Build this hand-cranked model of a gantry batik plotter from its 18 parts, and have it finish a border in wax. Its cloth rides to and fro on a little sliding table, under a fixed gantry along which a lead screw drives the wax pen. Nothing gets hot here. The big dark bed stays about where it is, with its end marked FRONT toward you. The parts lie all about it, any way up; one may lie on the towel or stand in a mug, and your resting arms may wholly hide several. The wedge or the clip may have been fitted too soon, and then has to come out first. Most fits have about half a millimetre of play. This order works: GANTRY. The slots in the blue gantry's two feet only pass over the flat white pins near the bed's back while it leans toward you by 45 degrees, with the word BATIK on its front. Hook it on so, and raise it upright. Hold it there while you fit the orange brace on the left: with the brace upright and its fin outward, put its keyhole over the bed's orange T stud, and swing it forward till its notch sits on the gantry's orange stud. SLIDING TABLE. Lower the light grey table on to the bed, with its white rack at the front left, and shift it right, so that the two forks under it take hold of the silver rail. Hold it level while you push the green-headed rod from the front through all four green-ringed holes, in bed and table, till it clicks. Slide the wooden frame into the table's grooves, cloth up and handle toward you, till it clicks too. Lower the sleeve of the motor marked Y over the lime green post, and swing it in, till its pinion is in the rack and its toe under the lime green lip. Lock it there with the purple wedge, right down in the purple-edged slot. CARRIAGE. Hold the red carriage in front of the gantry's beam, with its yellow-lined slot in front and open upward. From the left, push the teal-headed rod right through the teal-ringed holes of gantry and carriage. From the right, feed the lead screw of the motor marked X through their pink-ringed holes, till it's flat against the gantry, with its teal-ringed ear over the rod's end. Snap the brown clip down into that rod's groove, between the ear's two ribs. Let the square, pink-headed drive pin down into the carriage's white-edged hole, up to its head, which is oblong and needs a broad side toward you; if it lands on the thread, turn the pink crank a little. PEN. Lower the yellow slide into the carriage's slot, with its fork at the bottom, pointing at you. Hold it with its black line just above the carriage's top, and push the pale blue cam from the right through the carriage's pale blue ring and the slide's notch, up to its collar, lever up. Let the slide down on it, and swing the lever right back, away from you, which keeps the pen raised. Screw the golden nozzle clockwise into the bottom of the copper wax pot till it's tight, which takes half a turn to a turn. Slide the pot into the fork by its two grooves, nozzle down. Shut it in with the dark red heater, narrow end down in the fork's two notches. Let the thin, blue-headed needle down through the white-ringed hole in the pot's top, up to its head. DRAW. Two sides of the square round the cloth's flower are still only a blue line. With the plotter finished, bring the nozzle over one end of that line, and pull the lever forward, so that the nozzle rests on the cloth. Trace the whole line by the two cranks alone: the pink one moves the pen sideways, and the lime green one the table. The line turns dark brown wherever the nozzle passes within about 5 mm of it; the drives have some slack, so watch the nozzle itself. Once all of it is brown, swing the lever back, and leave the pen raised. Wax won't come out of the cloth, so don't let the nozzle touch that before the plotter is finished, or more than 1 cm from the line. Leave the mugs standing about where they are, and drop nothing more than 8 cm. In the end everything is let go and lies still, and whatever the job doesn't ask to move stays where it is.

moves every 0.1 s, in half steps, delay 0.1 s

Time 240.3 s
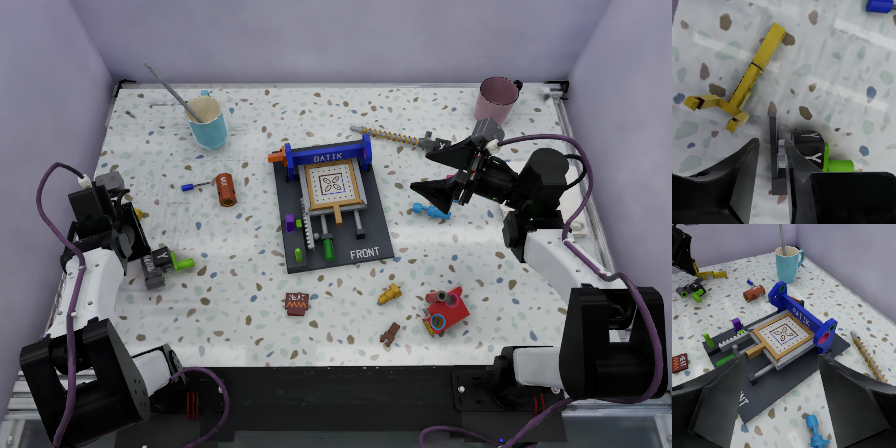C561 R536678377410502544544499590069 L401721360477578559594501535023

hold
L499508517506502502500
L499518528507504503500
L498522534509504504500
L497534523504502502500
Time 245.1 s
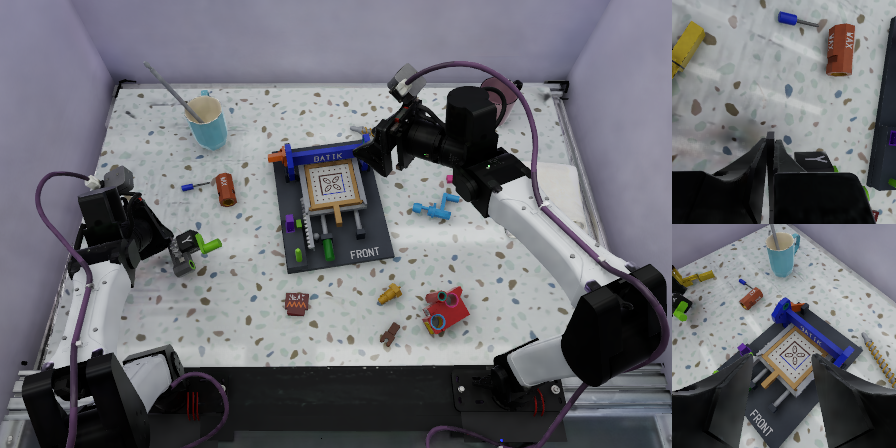C561 R507666384419530551555507583057 L421713364503568573589464529006

R447514481465518476500 L576436526530498456494
R454514484469516480500 L565442526527498464494
R450514474469516480500 L572434525528498460494
R456522470467520477500 L574430526530496456494
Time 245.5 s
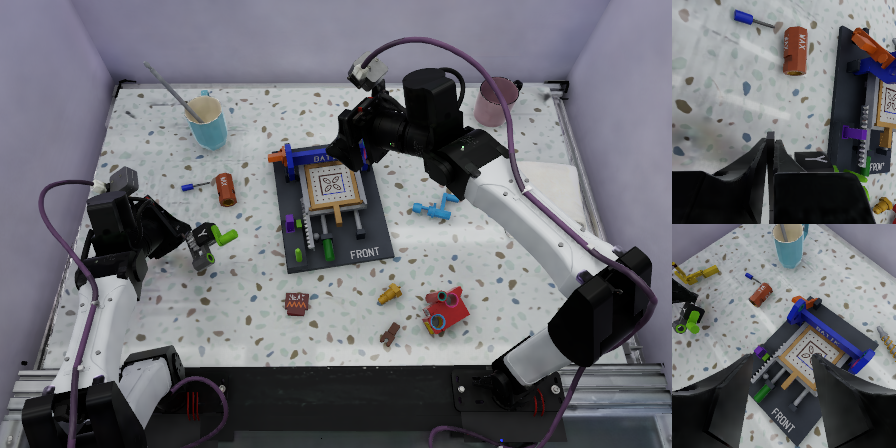C561 R499664382425542551560511579057 L430707366512560579582449526006

R465520476471516481500 L562440523527498464494
R458516466471516481500 L564434523531496459494
R465522461467518477500 L564426528533492455494
R458516451465522474500 L581422524535496450494
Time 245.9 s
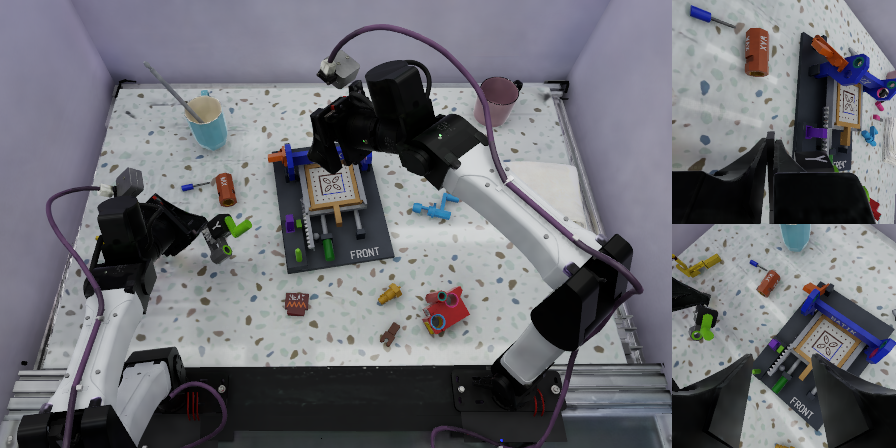C561 R490661377433555549566514574057 L441702366523547585571432519006

R455516439464522473500 L588416523537496446494
R480530450470520478500 L559426524529494458494
R486528446476518481500 L552424527529492458494
R485522439478514486500 L548418530532488457494
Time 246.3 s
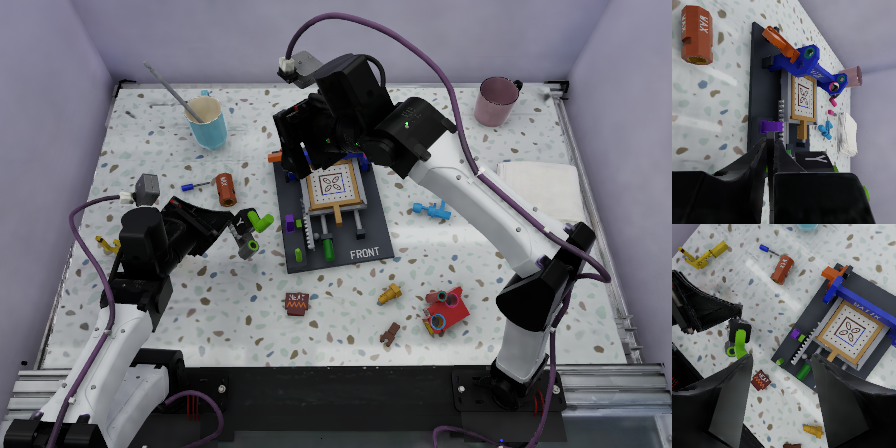C561 R484661370440565546571517569057 L451698367531536588559420512006

R475508441484510491500 L544422528530490461494
R473532451484508491500 L549426523530492461494
R486562472485508489500 L537424525529490463494
R493578486486508487500 L532426523528490466494
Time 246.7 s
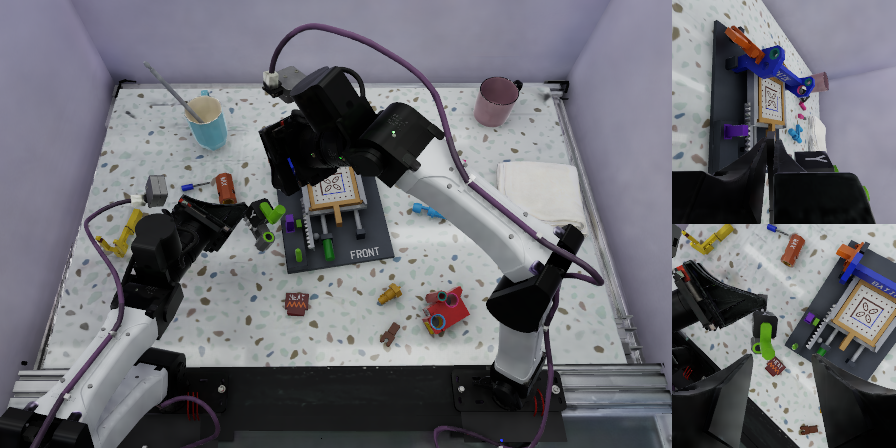C561 R480663362443570543573518566057 L460693368535521591545411504006

R493584491487506485500 L531430518524492469494
R488562493491504492500 L518434519522492475494
R485534495 L518444514519492478494
R487522499 L519454512516494479494
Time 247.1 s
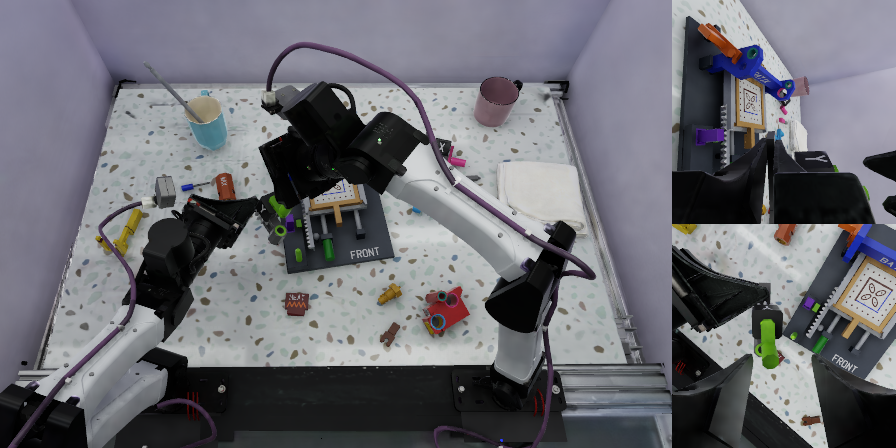C561 R481669361447575540574517565057 L463690369535515592539408500006

R487516499 L520464509512496481494
R487514499499502502500 L518470508512498483494
R489514500 L516466509512498483494
R490512498 L518464508512498483494
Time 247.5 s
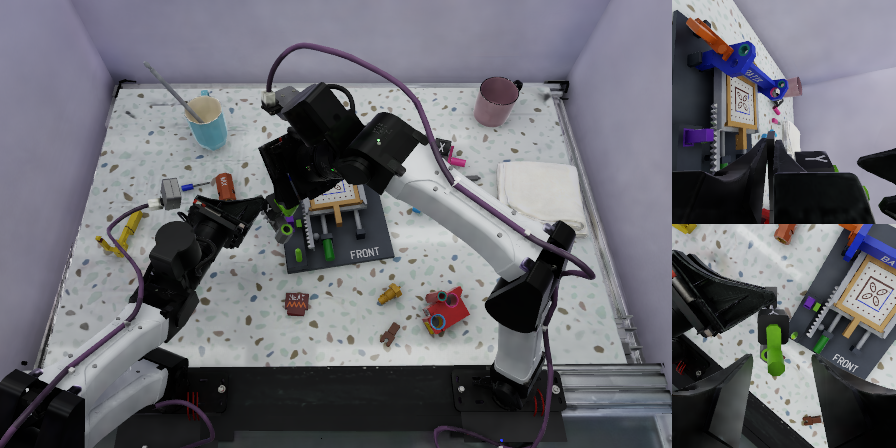C561 R481669361447575540574517565057 L466691369536513592536407499006

R490510498 L521464507512498483494
R490510498 L517464507511498485494
R490510498 L508464508510496487494
R490510498 L500464509510496487494
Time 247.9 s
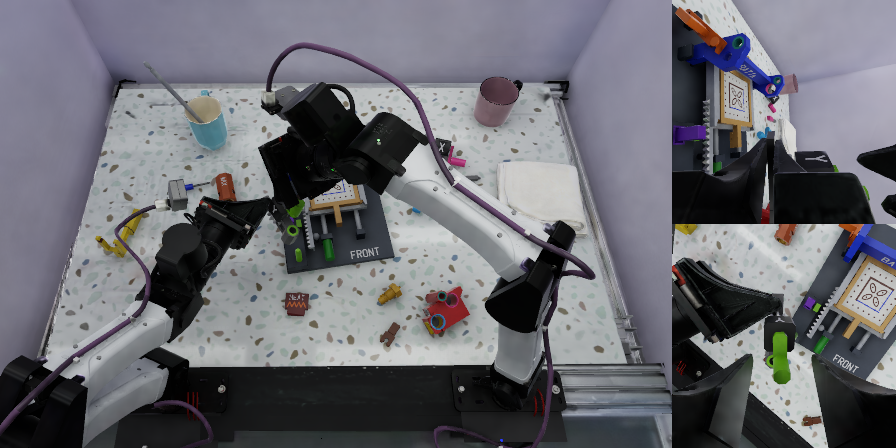C561 R480669361447575540574517565057 L469691369538512592534406499006

R490510498 L500464509509496489494
R490510498 L501466507509496489494
R492510499 L501466507509496489494
R494512499 L501470507508498491494
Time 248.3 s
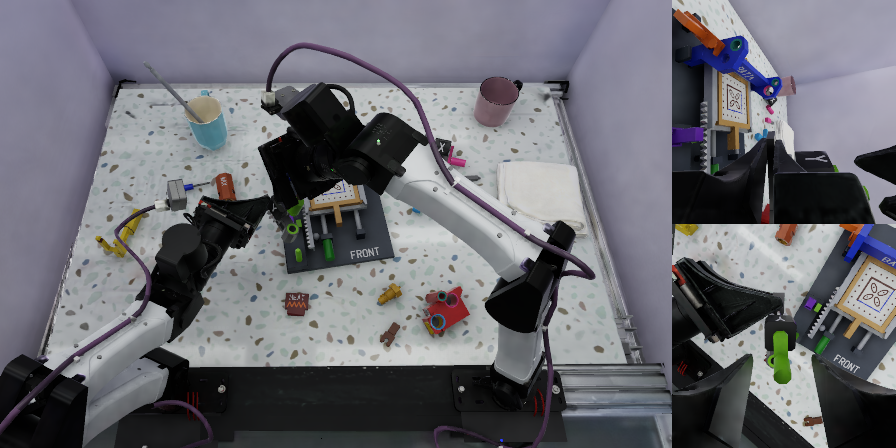C561 R480669361447574541574518564057 L468689369537510593532405498006

R496512500 L502476505507498494494
R499508502 L503484503
L501490503
L501492503
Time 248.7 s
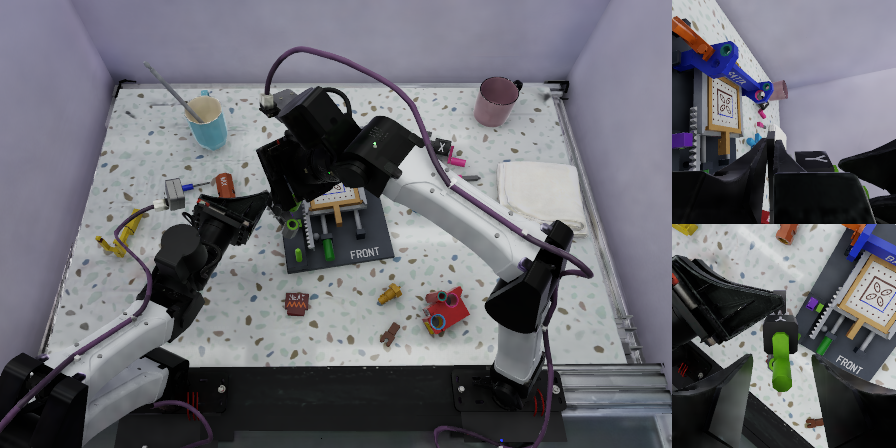C561 R479670361447574541575518564057 L469687370536507593529405496006

L501494503
L501494503
L501494503
L501494503
L502496501
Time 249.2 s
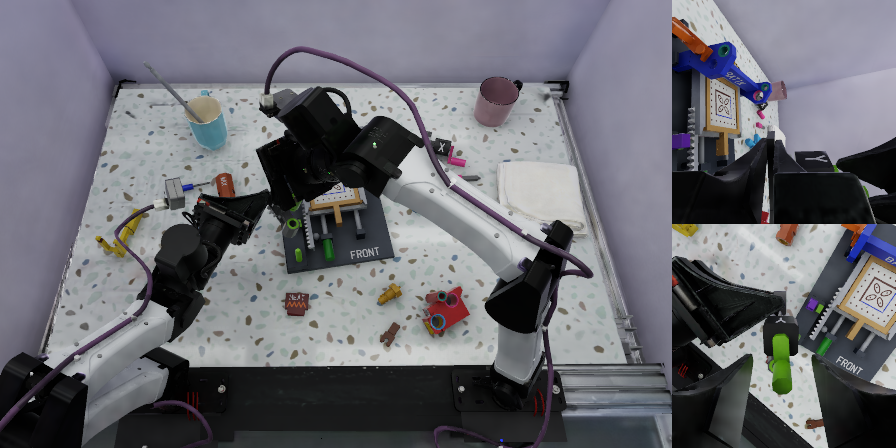C561 R479670361447574541575518564057 L469686370536506593529404495006

hold
hold
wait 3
R489520506500500500505
R478536510500502500505
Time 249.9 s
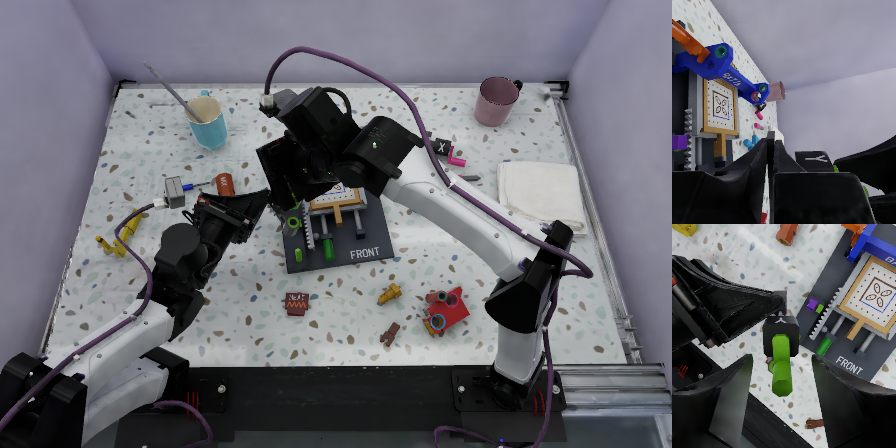C561 R479671361447574541575518564058 L469686370536506593529404495006

R472546514
R473544512
R478534510501500503500
R484522506501500503500
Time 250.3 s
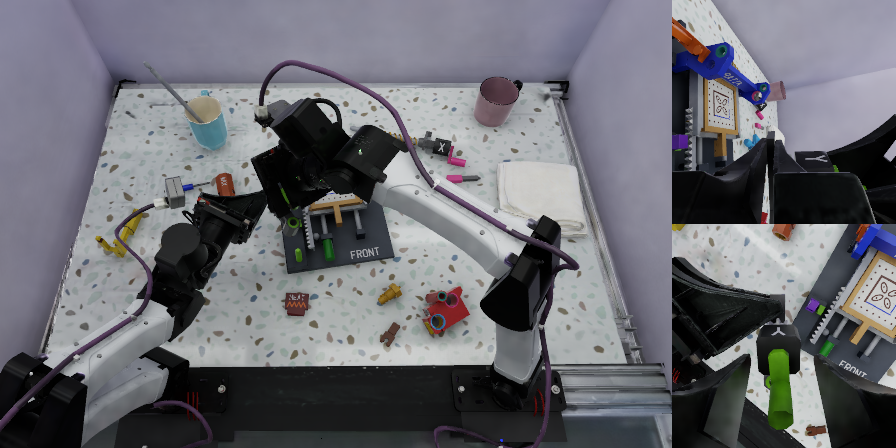C561 R477680362449577540575517563061 L469686370536506593529404495006

R486514507
R487512505501500503500
R491500500501500503500
R496482500504500506500
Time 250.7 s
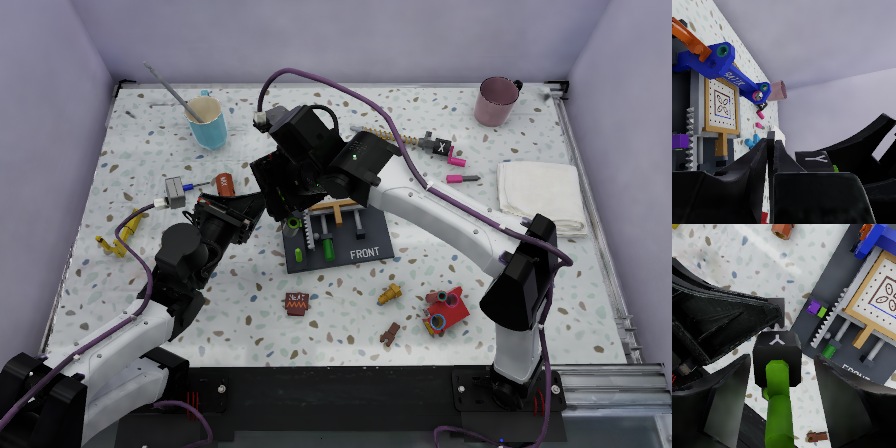C561 R476682363449576540575517563061 L469687370536507593529404495006

R496478498504500506500
R496478498504500506500
R496480498
R496480498
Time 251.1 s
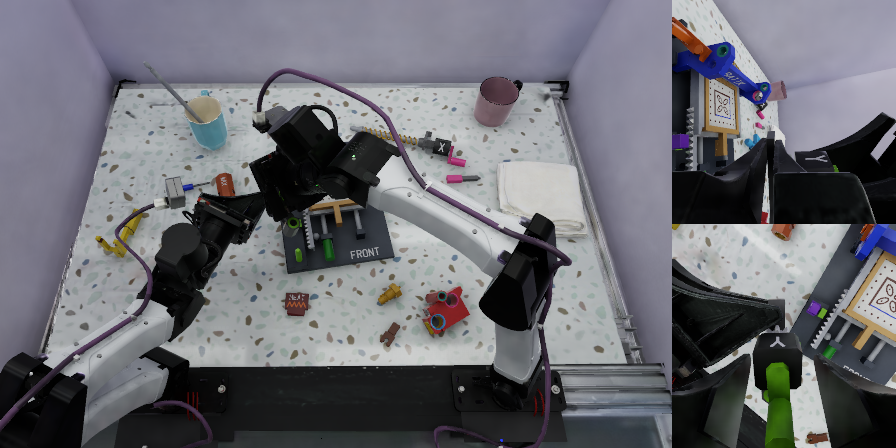C561 R476682363449576540575517564061 L469687370536507593529404495006

R497480497
R499482497
R500482500
R502484501
R503484499
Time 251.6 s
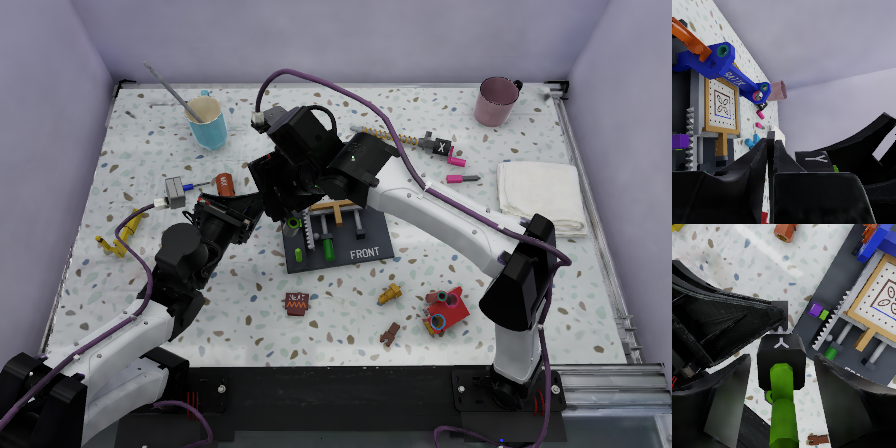C561 R475681363448575540575518564061 L469687370536507593529404495006

R503486499
R502490501
hold
hold
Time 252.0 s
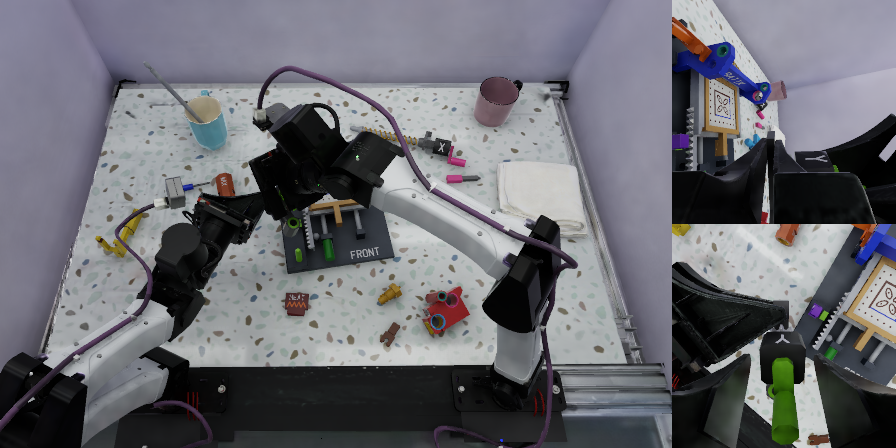C561 R476679363447574541575518564061 L469687370536507593529404495006

hold
hold
R499502502498500499460
R499502502498500499460
R500502500498500499460
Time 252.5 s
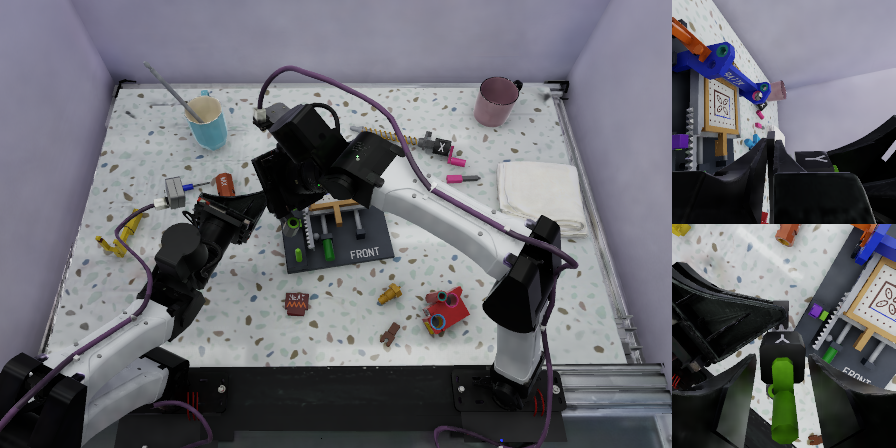C561 R476679363447574541575518564036 L469686370536506593529404495006

R500502500498500499465
R500502500500500500465
R500502500500500500465
hold
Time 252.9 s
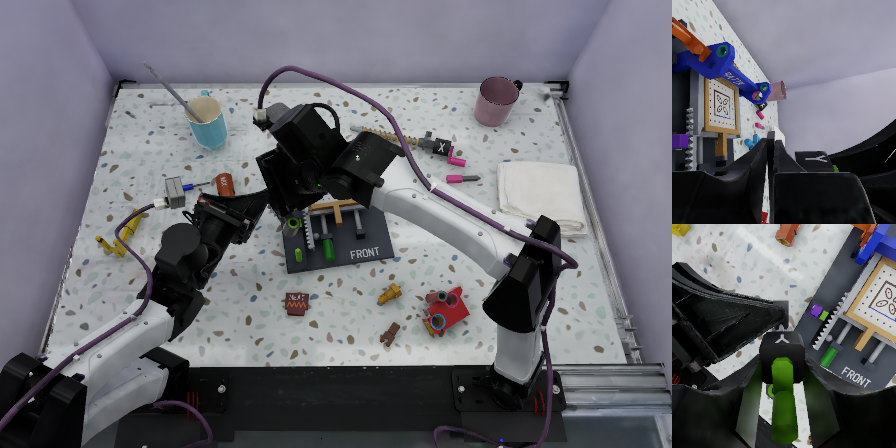C561 R476679363447574541575518564036 L469686370536506593529404495006

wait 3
L500500500500500500514
L500500500500500500510
L500500500500500500509
L500504500
L500508500
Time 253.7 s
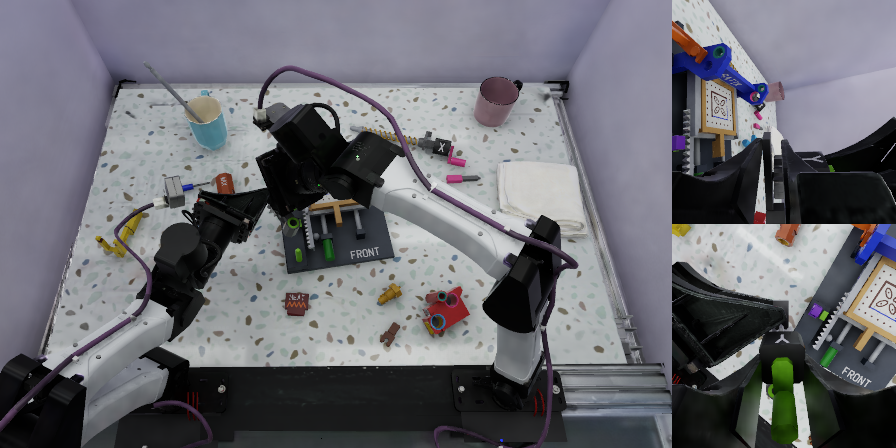C561 R476679363447574541575518564036 L469685370536505593529404494017

L500508500
R502504501499502497490 L501522498492502503500
R504504500 L502534494487504505500
R527502483498502495490 L491534481486504507500
R552498466497502492490 L479534469487504510500
R576496450496504489490 L470528459489504510500
R571484452499502493490 L473530462490504509500
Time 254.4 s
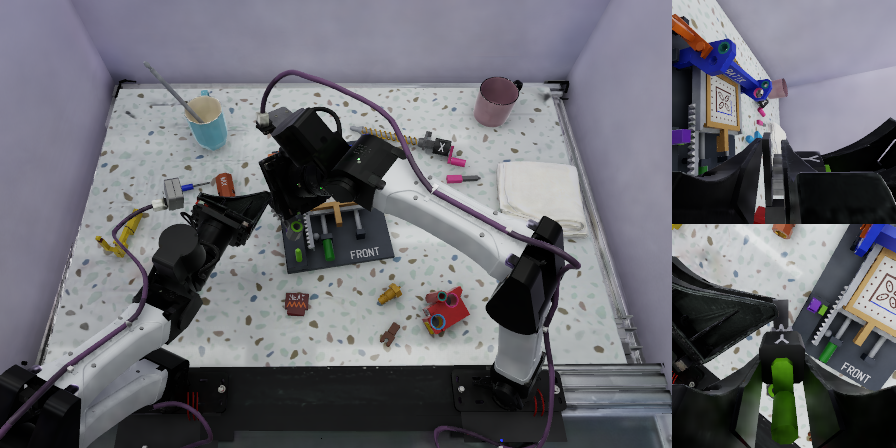C561 R480681360449576540576517563036 L467685367537507593530405495017

R574484450500504491490 L481532474487506514500
R573490449498504490490 L488544482480506520500
R580502441495504487490 L490542489477506523500
R568502449495504487490 L493524491483506519500
